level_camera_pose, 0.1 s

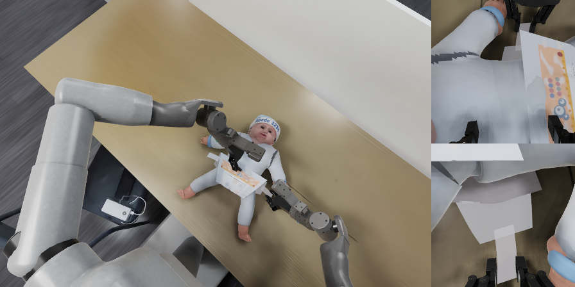R 225 923 51, -42 80 43, 71 0 70, 20. L 109 804 170, 48 82 -31, -53 0 -85, 72. Camera 937, 0 96 28, 100 0 0
R556731263458580543571500570020 L527701292548582469447500415072

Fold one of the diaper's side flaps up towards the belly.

R556729263462584539571499571000 L526697293549582469447500415072
